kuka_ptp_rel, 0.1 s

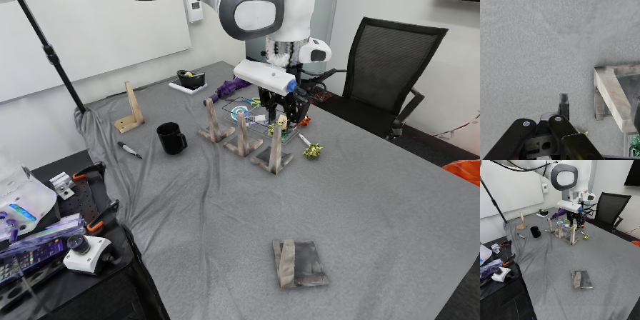R joints -26 37 -2 -79 2 116 -36, 643 -332 241, -1 1 -100, -11 99 1, 55. Camera 263 -713 611, 40 62 -68, 81 -59 -6

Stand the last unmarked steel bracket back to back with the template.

PTP_REL {A1 -1.37, A2 0.08, A3 -1.10, A4 -0.29, A5 0.52, A6 0.32, A7 1.27}
GRIP(56.1)
